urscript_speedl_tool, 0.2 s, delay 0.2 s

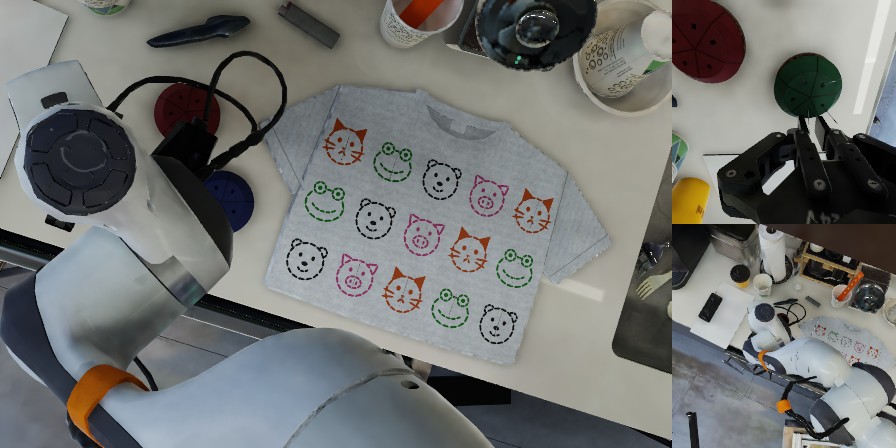R -164 785 68, -19 98 7, -39 -1 -92, 17. Camera 1010, 15 99 1, 99 -15 0

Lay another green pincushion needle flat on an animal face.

speedl(in_tool([-0.001, 0.000, -0.002, 0.00, 0.00, 0.00]), a=5)
rq_move(206)
